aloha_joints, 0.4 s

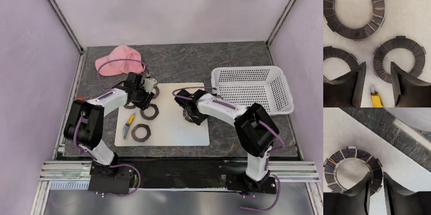R joints 47 111 77 -58 29 99, 273 -75 44, 34 -32 -88, -77 -64 -6, 20. L joints -14 95 53 -20 10 19, 336 202 37, 41 -28 -87, -57 -82 -1, 40. Camera -133 5 945, 44 10 -89, 11 -99 -6
[-0.246, 1.657, 0.923, -0.342, 0.169, 0.329, 0.48, 0.817, 1.937, 1.352, -1.009, 0.502, 1.733, 0.24]

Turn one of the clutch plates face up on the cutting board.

[-0.247, 1.659, 0.930, -0.367, 0.172, 0.327, 0.48, 0.817, 1.947, 1.342, -1.069, 0.523, 1.744, 0.00]
